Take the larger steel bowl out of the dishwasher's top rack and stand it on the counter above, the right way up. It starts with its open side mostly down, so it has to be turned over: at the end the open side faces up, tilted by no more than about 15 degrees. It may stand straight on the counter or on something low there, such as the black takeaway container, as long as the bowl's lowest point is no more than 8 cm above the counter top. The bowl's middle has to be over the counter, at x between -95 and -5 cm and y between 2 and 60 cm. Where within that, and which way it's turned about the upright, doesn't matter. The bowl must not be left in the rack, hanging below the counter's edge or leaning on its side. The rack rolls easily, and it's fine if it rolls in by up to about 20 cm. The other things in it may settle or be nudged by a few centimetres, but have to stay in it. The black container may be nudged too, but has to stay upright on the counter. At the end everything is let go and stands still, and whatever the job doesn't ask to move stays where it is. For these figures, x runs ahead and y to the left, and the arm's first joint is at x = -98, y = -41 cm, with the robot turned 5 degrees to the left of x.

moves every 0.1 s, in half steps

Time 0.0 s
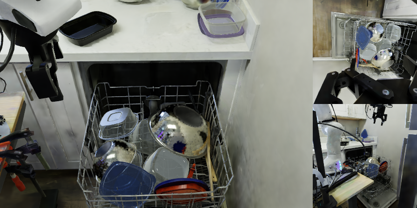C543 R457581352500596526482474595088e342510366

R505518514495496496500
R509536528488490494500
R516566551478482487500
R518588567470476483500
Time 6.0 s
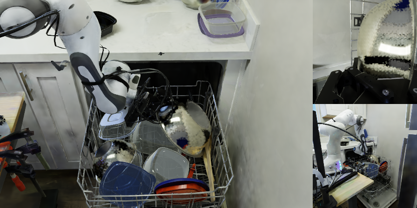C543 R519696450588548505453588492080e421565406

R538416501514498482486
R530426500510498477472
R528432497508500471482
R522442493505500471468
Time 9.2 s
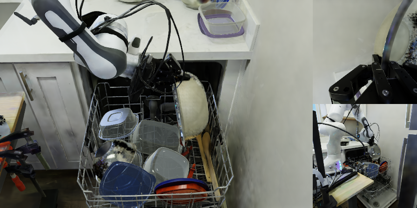C543 R526642432592538509463593496012e401531395

R506504501
R504504499
R506504498
R506504501
R506504501
R506504501
R506504501
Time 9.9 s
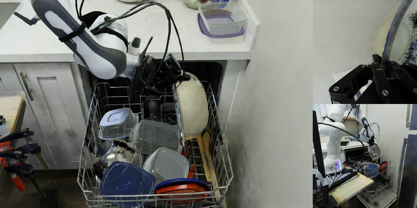C543 R526642432592538509462593496012e401531395

R504504502
R504502502
R507502502
R507500502
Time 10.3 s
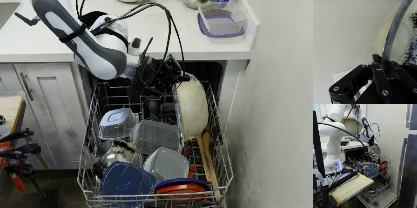C543 R527643432592538508462593496012e402531395

R504498502
R503498500
hold
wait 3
R501486492504506505490
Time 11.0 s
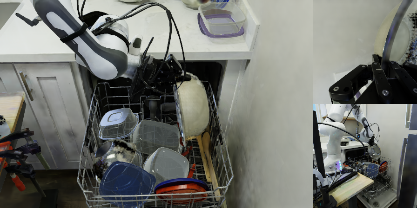C543 R527643432592538508463593497012e402531395

R504470485507512510490
R507446472515518516490
R507424462520522523490
R503404455526528528490
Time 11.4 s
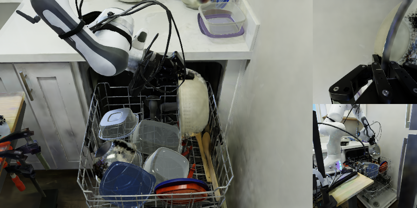C543 R530638428590544501456590507012e401530394

R499392453529532531490
R494392459533532533490
R489400468533532530490
R487428482526520521490
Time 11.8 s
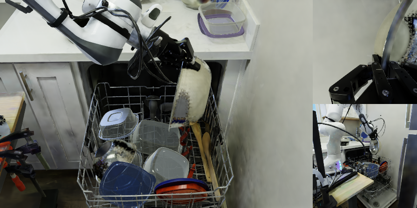C543 R532623421581557492447579530012e396525390

R480438490526520521490
R472450493525522523490
R471460495521518521490
R466452495525520523490
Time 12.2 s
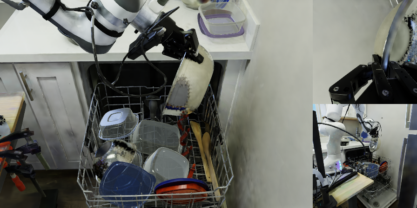C543 R532617421574567490444569545012e393523388

R464448495528526524490
R458446497532530529490
R454446502533532530490
R450452513534532532490
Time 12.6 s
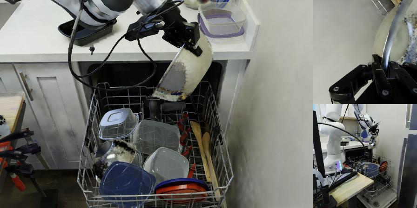C543 R529611421562578492443551564012e390520386

R452456519533532530490
R455462529535532529490
R459466536535532529490
R461474545536532531490
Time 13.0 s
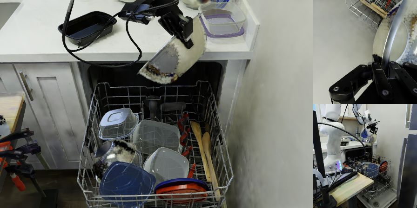C543 R523607426547588498449529581012e387518386

R463480551537532532490
R462488559537532532490
R464496565537532532490
R466506574538532534490
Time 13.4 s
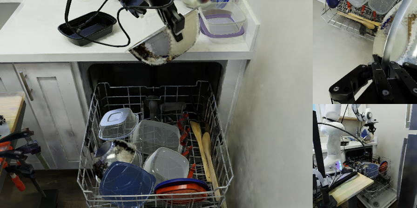C543 R516606434532594510458505591012e387519386

R469516581538534534490
R469526589539534535490
R468532594538534537490
R468540600539534538490
